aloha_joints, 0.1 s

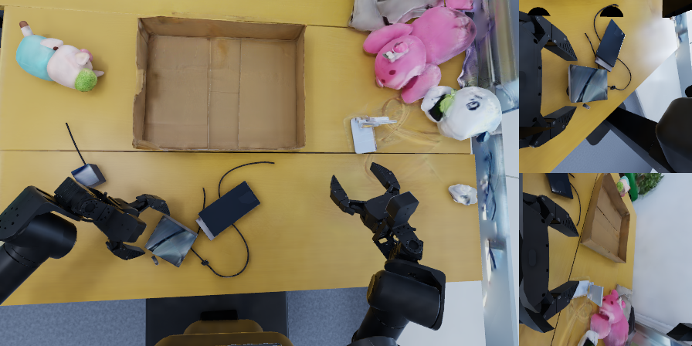R joints 27 -11 -34 -155 -6 68 44, 376 -331 131, 77 25 -58, 29 -96 -3, 108. L joints 1 62 -22 -126 -1 7 -83, 212 160 37, -31 -49 -82, -85 53 0, 108. Camera 295 8 912, 8 -13 -99, -1 -99 13
[0.010, 1.088, -0.376, -2.204, -0.025, 0.129, -1.450, 1.00, 0.478, -0.187, -0.595, -2.697, -0.111, 1.190, 0.760, 1.00]

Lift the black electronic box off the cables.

[0.000, 1.086, -0.418, -2.197, -0.038, 0.131, -1.425, 1.00, 0.478, -0.187, -0.595, -2.697, -0.111, 1.190, 0.760, 1.00]
